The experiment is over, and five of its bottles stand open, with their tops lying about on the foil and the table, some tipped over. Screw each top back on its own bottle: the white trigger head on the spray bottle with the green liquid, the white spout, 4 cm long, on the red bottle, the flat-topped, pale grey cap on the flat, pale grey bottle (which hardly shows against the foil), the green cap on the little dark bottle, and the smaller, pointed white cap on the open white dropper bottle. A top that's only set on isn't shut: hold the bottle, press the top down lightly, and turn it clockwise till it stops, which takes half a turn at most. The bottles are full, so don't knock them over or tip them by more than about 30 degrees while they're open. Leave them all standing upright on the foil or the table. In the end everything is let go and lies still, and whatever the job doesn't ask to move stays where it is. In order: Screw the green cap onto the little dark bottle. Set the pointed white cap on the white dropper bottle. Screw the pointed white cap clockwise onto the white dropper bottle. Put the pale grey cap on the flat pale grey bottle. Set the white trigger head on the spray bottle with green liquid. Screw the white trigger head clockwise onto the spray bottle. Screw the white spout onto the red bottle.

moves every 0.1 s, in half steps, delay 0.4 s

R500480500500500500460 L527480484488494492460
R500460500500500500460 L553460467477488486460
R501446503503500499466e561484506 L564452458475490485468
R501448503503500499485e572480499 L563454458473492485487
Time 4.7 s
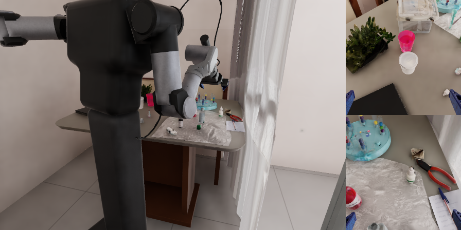C521 R556560513534559573591499458104e506554421 L402528565569557545554501416103e335488472

R499470502499498497494 L535474476453468476500
R497488503 L511494493434446465500
Re530488478 L498504499428440463500
Re537486470 L498504499428438463500
L496502501426438463500
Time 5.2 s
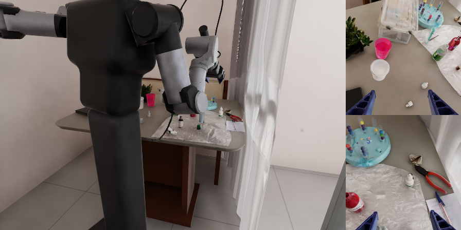C521 R556551513535559573590499457057e515552422 L414518557572556540562472427058e336479471

L498504499426440463500
L497502501428438463500
Re528486478 L496504499426438463500
Re526488479 L499504497458466480500
L497504501491494497500
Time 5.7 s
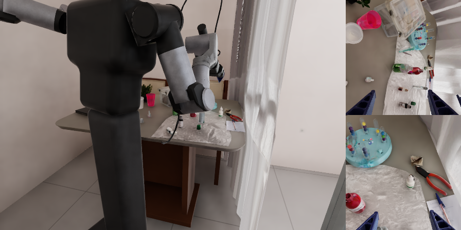C521 R556550513535559573591499458056e520550420 L415518557570558541562422505058e340465470

hold
hold
hold
hold
hold
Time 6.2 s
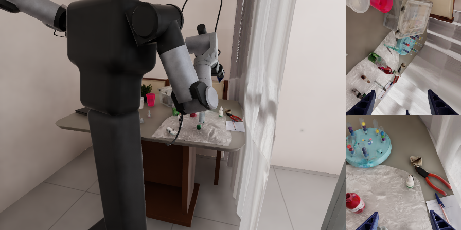C521 R556550513535559573591499458056e522549419 L415518557568561540537423552058e343456471

hold
hold
hold
R498506499497496501500e505498497
R487522500489486503500e516492497
